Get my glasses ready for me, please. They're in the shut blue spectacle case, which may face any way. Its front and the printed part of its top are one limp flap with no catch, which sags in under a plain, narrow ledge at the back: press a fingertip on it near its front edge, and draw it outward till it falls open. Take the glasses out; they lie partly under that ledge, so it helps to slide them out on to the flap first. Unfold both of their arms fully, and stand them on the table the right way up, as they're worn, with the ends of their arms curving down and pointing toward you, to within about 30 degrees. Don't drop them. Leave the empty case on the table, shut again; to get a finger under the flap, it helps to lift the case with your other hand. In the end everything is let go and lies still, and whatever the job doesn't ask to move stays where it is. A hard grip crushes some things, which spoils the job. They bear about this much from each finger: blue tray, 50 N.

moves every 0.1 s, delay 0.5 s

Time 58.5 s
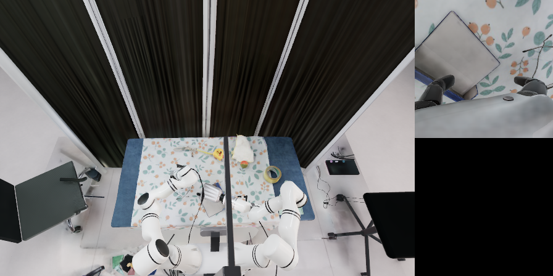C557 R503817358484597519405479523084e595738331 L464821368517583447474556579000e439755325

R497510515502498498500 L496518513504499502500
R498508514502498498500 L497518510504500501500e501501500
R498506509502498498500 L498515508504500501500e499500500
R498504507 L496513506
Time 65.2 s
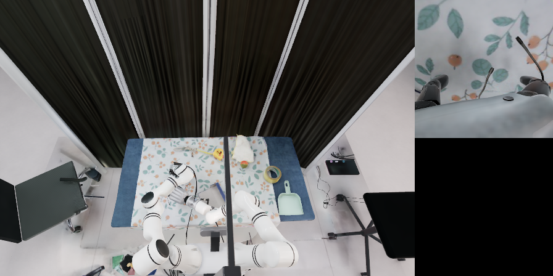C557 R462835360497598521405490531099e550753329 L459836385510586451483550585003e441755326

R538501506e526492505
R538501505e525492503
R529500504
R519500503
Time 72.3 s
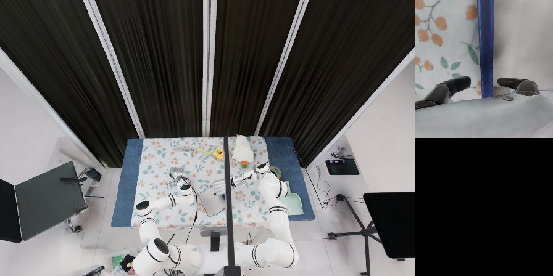C557 R525829370505598520410513459038e576734337 L460836385504598482481518597050e433762318

L500480500
L502471500501501499500
L505468497502502499500
L512479488506510497500
L519490479510518494500
L521499472511521494500
L522499473512521494500e468502470
L523500472511521494500e470500469
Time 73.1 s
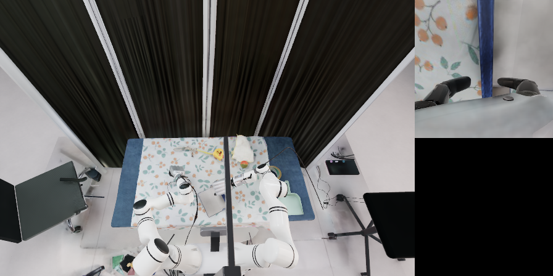C557 R525829370505598520410513459038e576734337 L460827384504598483482517597051e430760318

L522500473511522495500
L523500472511522494500
L522500472512522494500
R501505501501500499500 L522501472512521495500
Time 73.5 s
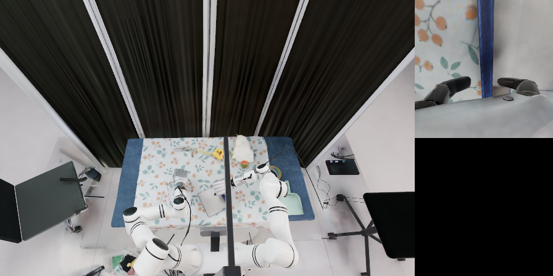C557 R525829370505598520410513459038e576734337 L469823376509600496507503600051e420761309

R502511501 L520503472512521496500
R501513500 L521503472512522496500
R500513498 L519504472512522498500e495494500
R499510497 L519503473513522498500e500493518
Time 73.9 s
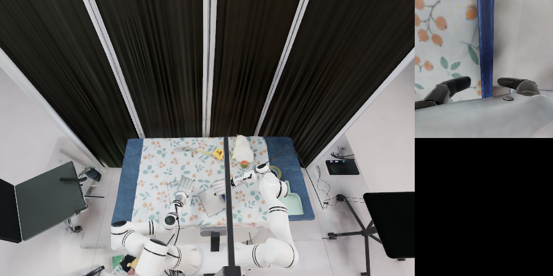C557 R525829370505598520410513459038e576735337 L479822365520598510536484592051e410761294

R500509497 L521501475515522497500
R500506498 L518501478513519497500
R500504497 L517500481510516497500
R499502498 L513500487507511497500
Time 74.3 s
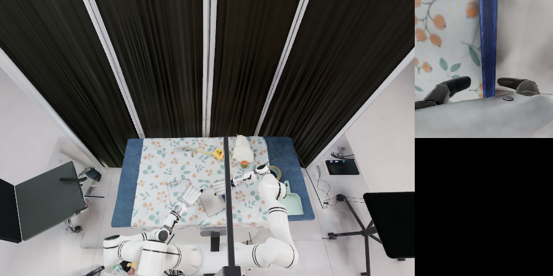C557 R525833371506598521410514460038e575739336 L491823352535592518561463570051e407761284

L510500490505508498500
R500500498 L505500495503504499500
R500500498
hold
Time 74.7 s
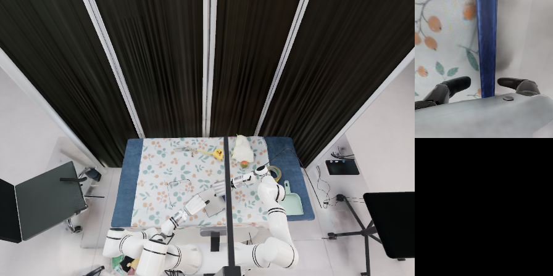C557 R526836371506598521410514460038e575742335 L498823344544587522574451547051e408761290

hold
hold
hold
R500500499500500499472
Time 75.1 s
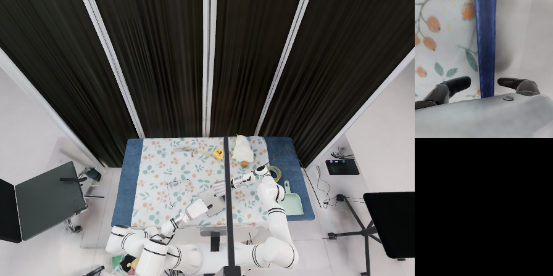C557 R526836371506598521410514460038e575743335 L502822341548584523576446536051e410762293

R500500500500500499472
R499499502500500500494
hold
R500501498
hold
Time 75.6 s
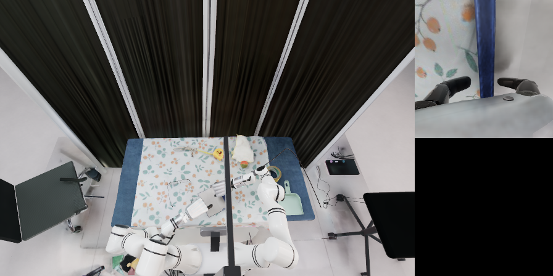C557 R526836370506598520410514459029e575743335 L502823341548584523576446536051e410762293

hold
hold
hold
R500491500499499503500
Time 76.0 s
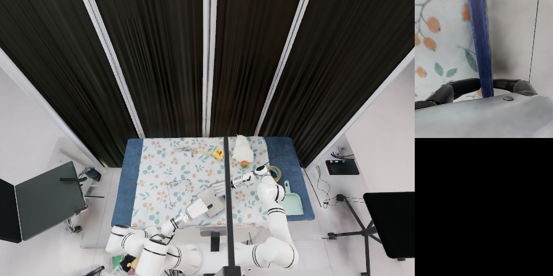C557 R525836371506598521410514459009e575743335 L502823341548584523576446536051e410762293

R499483499497499506500
R499479499497499507500 L501508501
R498479499497498507500 L503516502
R499478500497499508500 L504519502
